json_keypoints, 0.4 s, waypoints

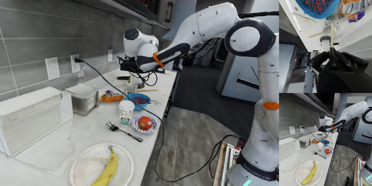R 767 -103 251, 40 -64 -66, 85 53 0, 8. Camera 194 641 484, 51 -76 -40, -80 -59 11
{"arm": {"points": [718.8, -26.8, 329.9, 755.2, -110.5, 250.8, 778.8, -95.6, 250.8]}}

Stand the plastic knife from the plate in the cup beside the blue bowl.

{"arm": {"points": [758.1, -90.7, 315.8, 797.6, -172.2, 236.5, 814.5, -161.5, 236.4]}}
